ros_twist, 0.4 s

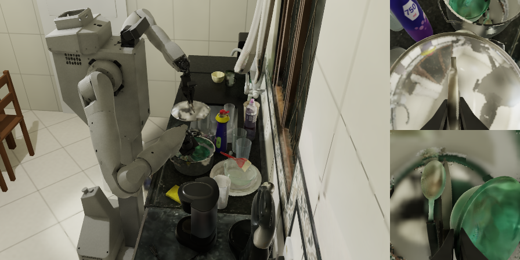R 371 -6 79, 11 41 -90, 77 54 34, 6. L 324 276 230, 29 -51 -81, -88 -48 0, 13. Camera 646 -1518 1281, -14 81 -56, 99 16 0

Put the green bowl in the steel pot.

right_twist: {linear: {x: 0.001, y: 0.000, z: -0.005}, angular: {x: 0.01, y: 0.01, z: 0.03}}
right_gripper: {position: 0.000}
left_twist: {linear: {x: 0.000, y: 0.000, z: 0.000}, angular: {x: 0.00, y: 0.00, z: 0.00}}
left_gripper: {position: 0.000}
